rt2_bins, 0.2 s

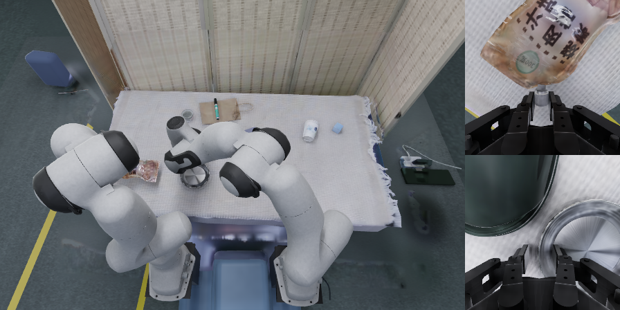R 435 231 22, 0 -1 -100, -84 -54 0, 31. L 327 539 90, 0 -1 -100, -78 -62 0, 18. Camera -175 -8 1212, 48 2 -88, 3 -100 -1

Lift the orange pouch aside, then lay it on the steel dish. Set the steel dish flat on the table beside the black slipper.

0 128 128 149 129 128 128 161 129 101 128 127 127 128 255
